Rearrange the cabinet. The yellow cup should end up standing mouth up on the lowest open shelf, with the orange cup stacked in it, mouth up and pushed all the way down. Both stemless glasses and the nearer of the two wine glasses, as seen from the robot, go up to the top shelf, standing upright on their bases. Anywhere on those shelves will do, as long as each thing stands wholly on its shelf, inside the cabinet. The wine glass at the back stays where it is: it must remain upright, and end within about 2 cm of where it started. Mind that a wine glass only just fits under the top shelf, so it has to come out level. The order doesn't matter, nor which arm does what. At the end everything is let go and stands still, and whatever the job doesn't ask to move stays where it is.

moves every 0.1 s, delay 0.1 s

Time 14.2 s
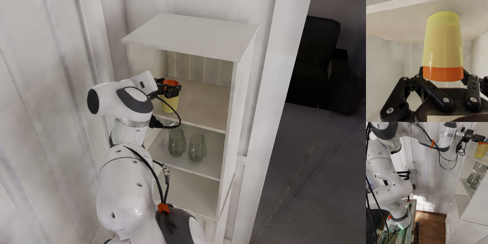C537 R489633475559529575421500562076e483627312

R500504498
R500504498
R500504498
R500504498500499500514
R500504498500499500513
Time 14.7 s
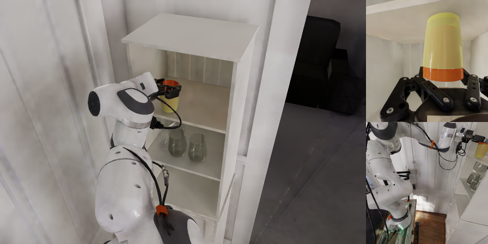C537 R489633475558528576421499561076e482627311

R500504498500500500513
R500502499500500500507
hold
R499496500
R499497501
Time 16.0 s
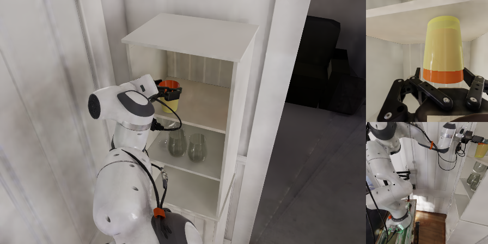C537 R489634475558528577420499561089e481628310

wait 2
R500509499498500501500
R498517498497500502500
R497525496496500503500
R497530495495500503500
R497530495495500504500
R496527494496500504500
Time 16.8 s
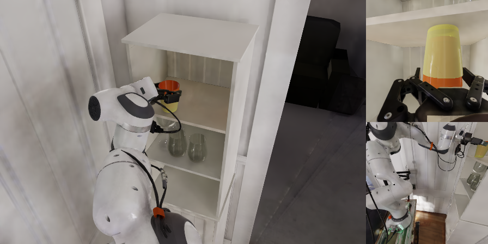C537 R488638474558530576421500561089e481628310

R496524494496500504500
R496521495497500504500
R497517496497500503500
R497514496498500503500
R497512496498500503500
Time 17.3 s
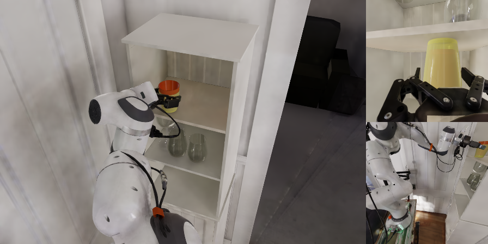C537 R488643474558532575421500561089e481628310

R497511497498500503500
R498510497498500502460
R498509497498500502460
R498506497498500502460
R499502497499500502460
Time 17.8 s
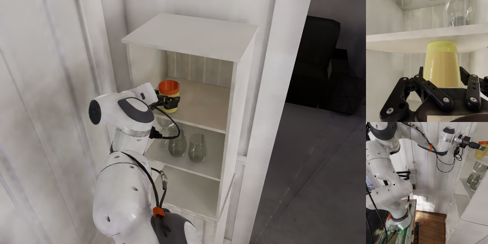C537 R488644473557533575421500561074e481628310

R500497498499500501460
R500494498499500501460
R500494498499500501460
R500494498
R500494498
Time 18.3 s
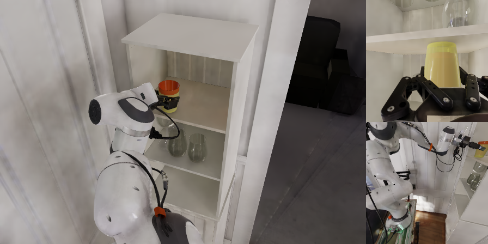C537 R487644473557534575420499560071e482627310

R501494498
R501494498
R501495498
R501496499
R500498500
hold
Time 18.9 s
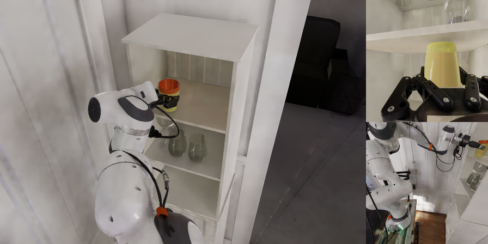C537 R487642473557535575421499561071e482627309

hold
hold
hold
hold
R494500487
R488499474
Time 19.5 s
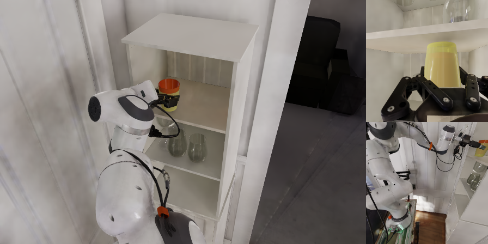C537 R487642473557535575420500561071e483627309

R480498463
R476498457
R479498459
R480499459502502498490
R482499459502502498490
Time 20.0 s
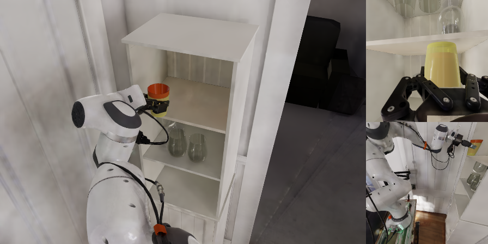C537 R477641461555537575420499559071e483627300

R485499462502502498490
R487507462502502498490
R489516463502502498490
R496516473502503498490
R505525482503503498490
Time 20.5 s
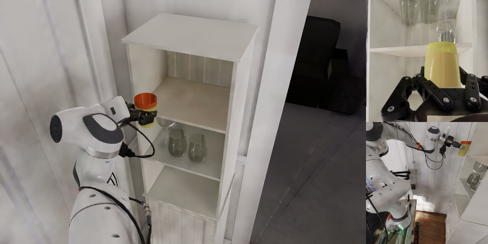C537 R468644448555538575419501559071e481630290

R511533490504504499490
R513542494504504500490
R512548497505504500490
R511548498505503500490
R511547500506503500490
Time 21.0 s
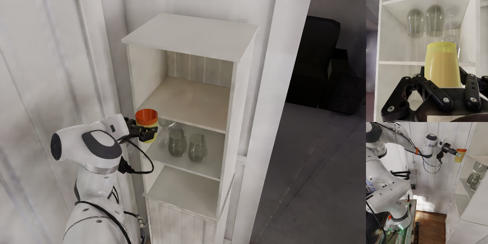C537 R469658444558539572422503562071e478633286

R510534502506502500490
R511533503506502499490
R512535503506502499490
R512541502506502499490
R511533503507502499490
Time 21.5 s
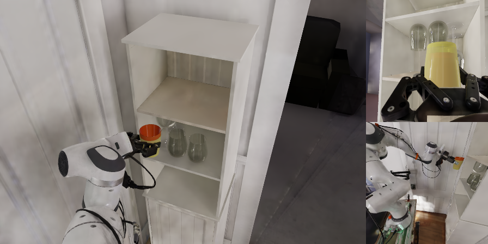C537 R472674443560539570423503564071e475635286

R511534502507502499490
R512535502507502499490
R512541502506502499490
R512533503506501499490
R512534503506501499490
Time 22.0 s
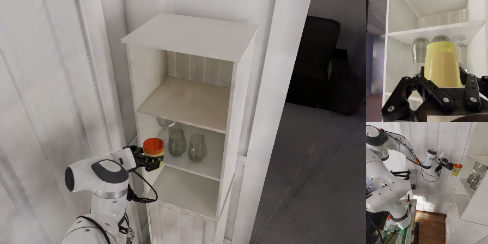C537 R474689442562539568425502566071e471638286

R512536503506501499490
R513542502506502499490
R512534503506501499490
R512535503506501499490
R512537503505501499490
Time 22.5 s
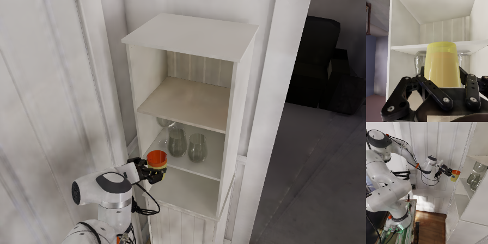C537 R476703441564538567427502568071e466642288

R513543502505502500490
R512535503505501500490
R513537503505502500490
R513539503505502500490
R513545502505502500490
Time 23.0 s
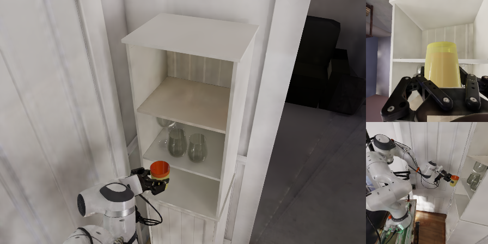C537 R478717440565537566428503570071e460647290

R512536503505501500490
R513538503505501500490
R514540503505501500490
R514546502505502501490
R513537503505501501490
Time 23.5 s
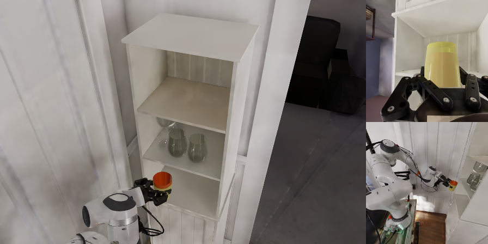C537 R481733439567537564430503571071e454655294

R514538504505501500490
R515540504505501500490
R515547504504502501490
R513537505504501501490
R516534516504501500490
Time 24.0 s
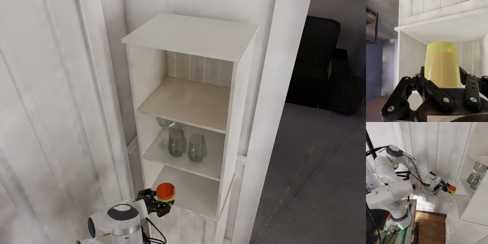C537 R483746437568537563431503573071e449662297

R518532526504501500490
R519532531504501501490
R521528539504500501490
R522523545504500501490
R521519545504500501490
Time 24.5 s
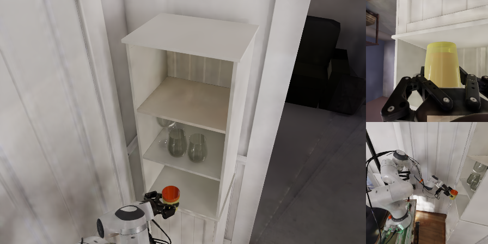C537 R489756444569536562433503574071e445671306

R520517547504500501490
R520517548503499501490
R518517545503499500490
R519517544
R518517541
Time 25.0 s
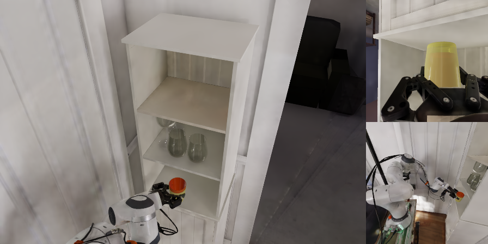C537 R495760460570536562433501575071e443678320

R516516538
R513514531
R511515525
R509515520
R509516517
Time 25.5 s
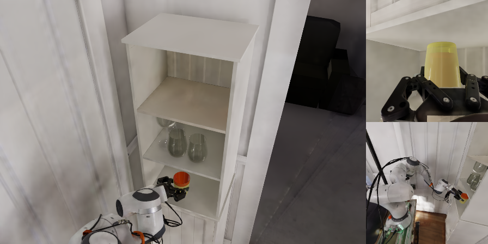C537 R499763471570534562434500575071e444684330

R509515515
R508513512
R507513509
R506514506
R506514505
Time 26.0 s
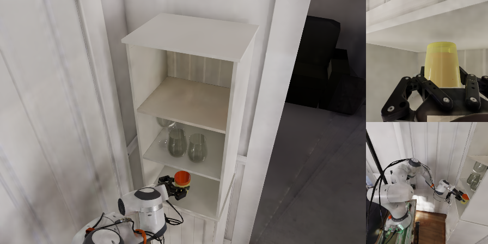C537 R500766474570534563433500575071e444687333

R506515504
R507512504
R507510504
R507509505
R507508505
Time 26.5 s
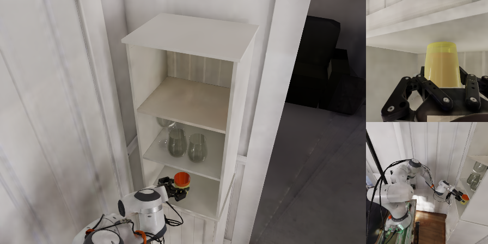C537 R500768474570534563433501574071e444689334

R507508504500499502518
R507507504500499501518
R505505502500499501518
R502503501501500501512
hold
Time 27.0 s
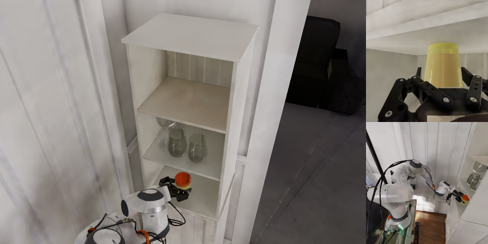C537 R502769475569535563432501574087e445690335

R498500499
R498499499
R499499498
R499499498
R500499498
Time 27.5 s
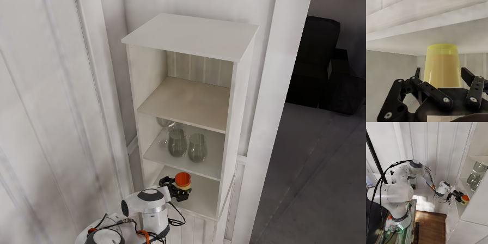C537 R501770475569535563432500574088e445690335

R500499498
hold
R499499497
R499499495
R500499495
R501499496
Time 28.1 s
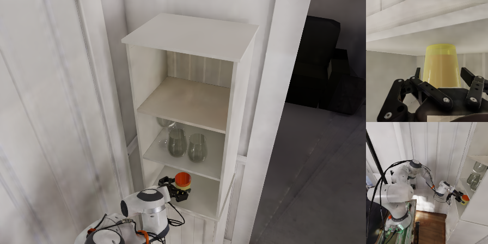C537 R500770475569535564432499573088e445690335

R502499496
R503499496
R503499497
R502499497
R501499498
